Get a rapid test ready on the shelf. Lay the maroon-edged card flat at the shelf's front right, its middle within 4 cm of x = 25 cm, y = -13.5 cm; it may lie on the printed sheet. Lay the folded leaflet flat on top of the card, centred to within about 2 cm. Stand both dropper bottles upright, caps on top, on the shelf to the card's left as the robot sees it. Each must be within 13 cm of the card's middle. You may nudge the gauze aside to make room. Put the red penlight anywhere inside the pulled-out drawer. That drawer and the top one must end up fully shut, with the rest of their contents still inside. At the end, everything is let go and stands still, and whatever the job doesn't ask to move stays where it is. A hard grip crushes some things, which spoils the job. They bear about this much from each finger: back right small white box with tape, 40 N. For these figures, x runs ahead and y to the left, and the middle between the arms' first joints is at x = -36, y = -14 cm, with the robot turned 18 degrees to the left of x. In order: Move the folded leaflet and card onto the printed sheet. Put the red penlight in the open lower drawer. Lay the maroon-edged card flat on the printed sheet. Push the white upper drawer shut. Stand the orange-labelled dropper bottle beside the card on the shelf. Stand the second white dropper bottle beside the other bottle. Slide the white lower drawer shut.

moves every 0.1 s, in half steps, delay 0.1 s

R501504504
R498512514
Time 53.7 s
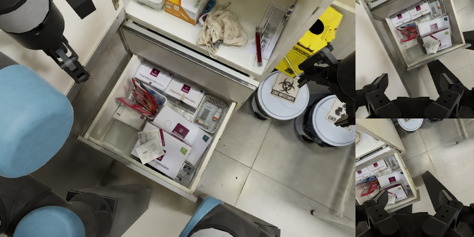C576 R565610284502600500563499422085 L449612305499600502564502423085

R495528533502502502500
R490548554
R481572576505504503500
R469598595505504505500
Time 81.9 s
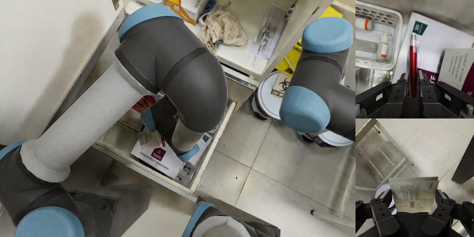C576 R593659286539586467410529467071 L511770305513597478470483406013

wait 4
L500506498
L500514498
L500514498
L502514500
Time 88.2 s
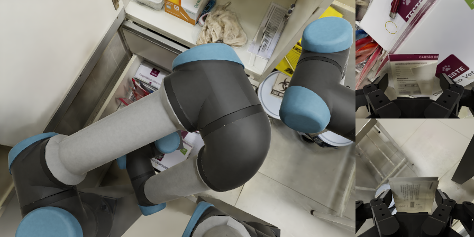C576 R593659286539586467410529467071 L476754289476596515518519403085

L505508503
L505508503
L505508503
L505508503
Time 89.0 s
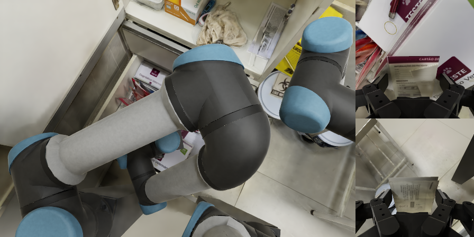C576 R593659286539586467410529467071 L476756290476596515518519403085

hold
hold
hold
L502494500500500500475
L502490500500500500475
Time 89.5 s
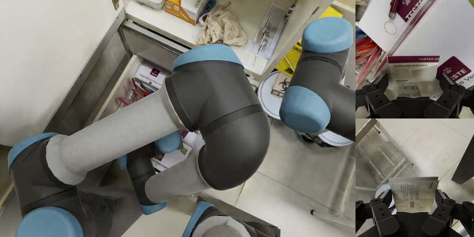C576 R593659286539586467410529467071 L476756290476596515518519403085

L502490500500500500475
L502492500
L505486503500500500483
L507478509500500500489
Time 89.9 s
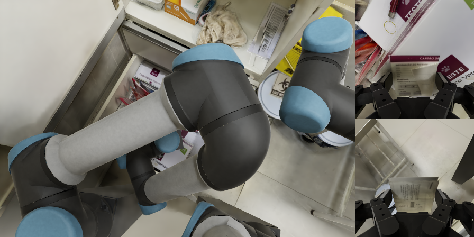C576 R593659286539586467410529467071 L476755289476596515518519403071

L516444516500500500489
L521414521500500500489
L519422520
L514440514
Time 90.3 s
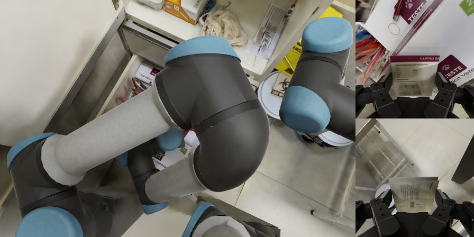C576 R593659286539586467410529467071 L477750291476596515518519403071

L507462509
L503480506
L501490504
L500494502
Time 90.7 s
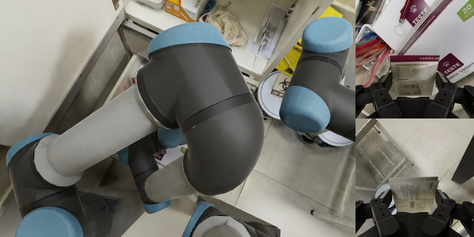C576 R593659286539586467410529467071 L479744292476596515518519403071

hold
hold
hold
hold
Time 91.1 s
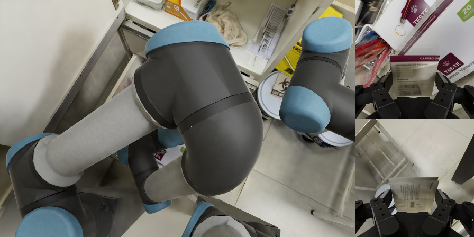C576 R593659286539586467410529467071 L479743292476596515518519403071

hold
L518484510502516500490
L533464518504532499490
L550446525506548499490
L561434528508558499490
L565428531510564499490
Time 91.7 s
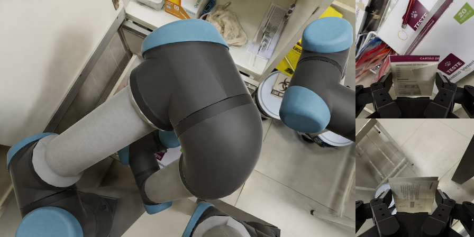C576 R593659286539586467410529467071 L482740294478596518507520402071

L569424530510566497490
L569422532510568497490
L571422532510568497490
L571420532510568497490
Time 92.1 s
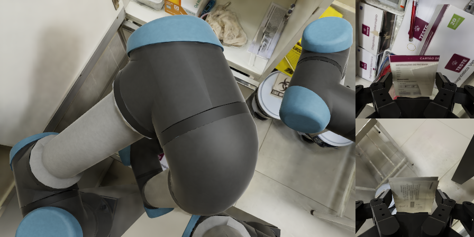C576 R593659286539586467410529467071 L490731298486595527481524405071

L573420532510568499490
L573420532510568499490
L573420532510568499490
L573422532510566497490
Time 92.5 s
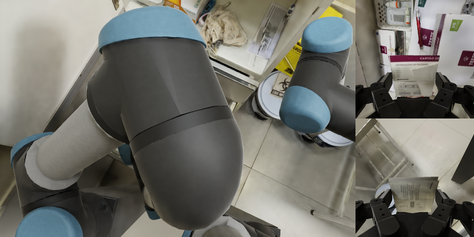C576 R593659286539586467410529467071 L498721302495594533456528415071

L576420534510566497490
L578420535510566497490
L580420539510568497490
L581418541510568497490
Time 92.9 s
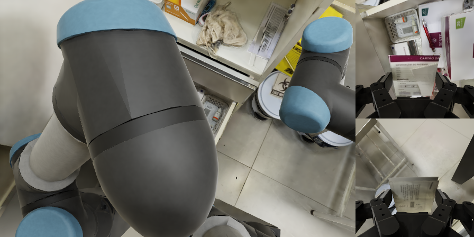C576 R593659286539586467410529467071 L506712306505593537434531431071

L583418545510568497490
L583418547510568497490
L586418548510566497490
L586416552510566497490
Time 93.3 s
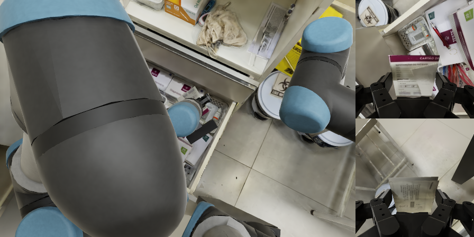C576 R593659286539586467410529467071 L515703311517591537418534454071

L589416554510566497490
L591416558510568497490
L591416560510568497490
L592414562509568495490
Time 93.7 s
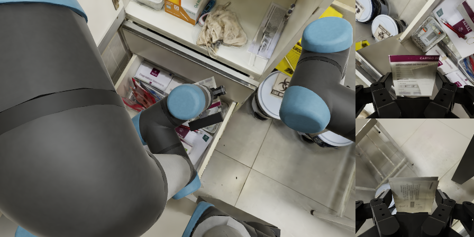C576 R593659286539586467410529467071 L525693317528590534409536479071

L592414562509568495490
L592412562509568495490
L592412562510566497490
L572432548508550497490
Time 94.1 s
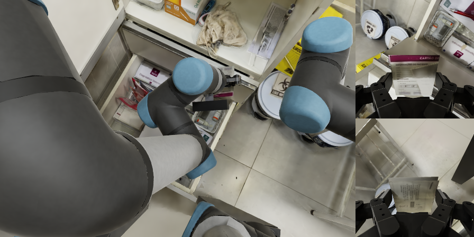C576 R593659285539586467410529467071 L536684324538588528408537507071

L549452533506534497490
L529470520504520497490
L518482510502510498490
L511490506
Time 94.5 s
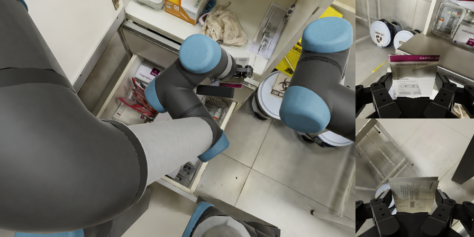C576 R593659285539586467410529467071 L542678329543587523410538523071

L508492503
L507494503
L504496501
hold
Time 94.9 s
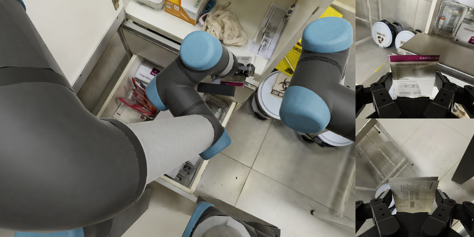C576 R593659285539586467410529467071 L543676329544587523411538525071

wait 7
L509504509500504500490
L538512537502514500490
L571522573504526499490
L596532605506536499490
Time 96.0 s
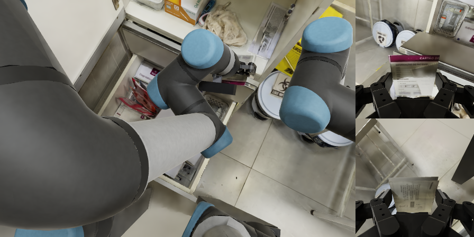C576 R593659285539586467410528467071 L545676331544587522412538527071

L604538620506540499490
L589536611506534497490
L562528580504524499490
L538520551502514500490
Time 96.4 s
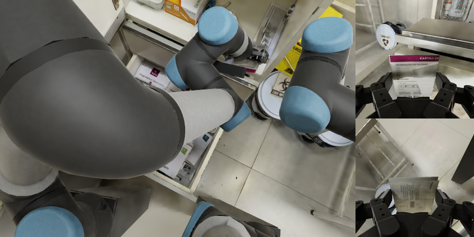C576 R593659285539586467410528467071 L557680343548586518417538540071

L520514527500508500490
L508510513
L503508506
L501506504
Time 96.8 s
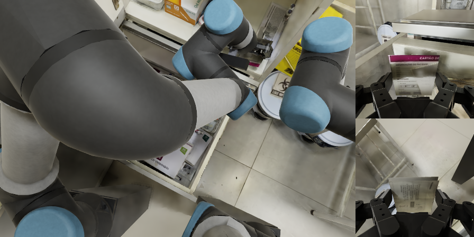C576 R593659285539586467410528467071 L560681348549586516419538544071

L500506502
L500504500
hold
hold
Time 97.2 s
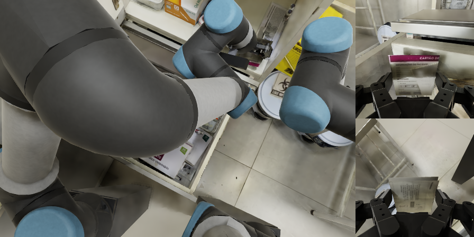C576 R593659285539586467410528467071 L560682348549586515419538545071

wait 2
L504504501
L507510505
L507510505
L507510505
L505506503
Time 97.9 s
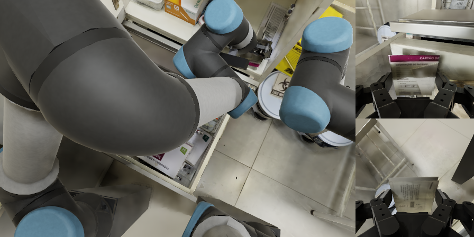C576 R593659285539586467410528467071 L561683348549586515419538545071

L504504501
L502502502502500500514
L502500502502500500509
L502500500502500500509
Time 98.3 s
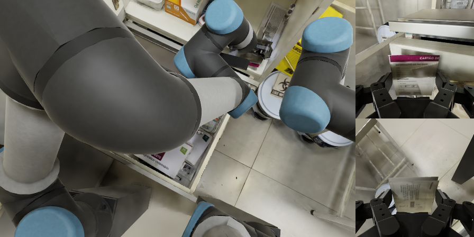C576 R593659285539586467410528467071 L561684349549586515419538545071

L502500500500500500509
L501496496500500500507
L499492494
L475464469
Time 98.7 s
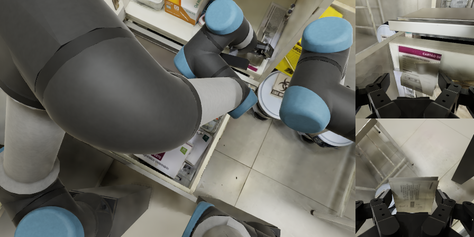C576 R593659285539586467410528467071 L561684349549586516419538545080

L452436444
L428412419
L413396403
L428416421
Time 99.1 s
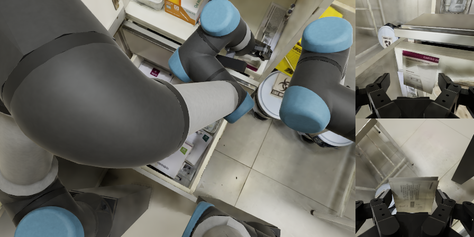C576 R593659285539586467410528467071 L557678344549586516419538545079

L449442443
L469466466
L483482482
L490492489
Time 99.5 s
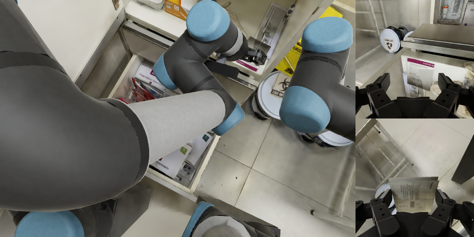C576 R593659285539586467410528467071 L550669336549586516419538545079

L495496493
L495498497
L498498498
hold
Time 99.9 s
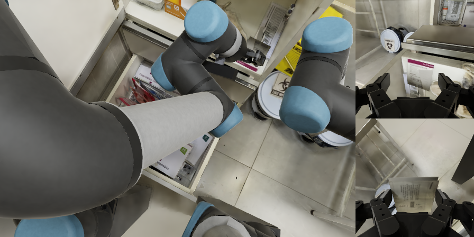C576 R593659285539586467410528467071 L549669335549586516419538545079

hold
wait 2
L462476489497498505500
L424452475495494511500
L385428462492492515500
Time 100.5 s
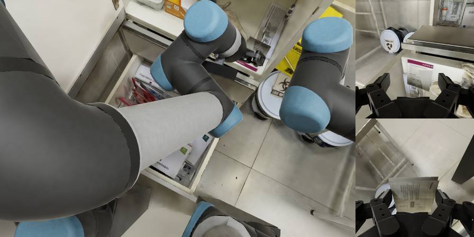C576 R593659285539586467410528467071 L548668335548586515419538544079

L360412453491490520500
L345406449491490522500
L377426461492492517500
L375426459492492517500
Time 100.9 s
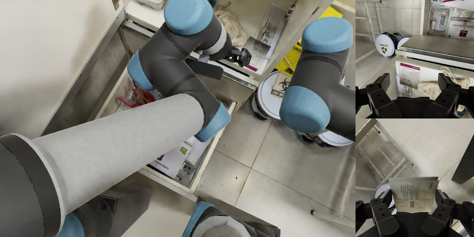C576 R593659285539586467410528467071 L533658330541590514415533540079

L371424460493490519500
L358416456491490522500
L348408451489488522500
L379428461492492517500
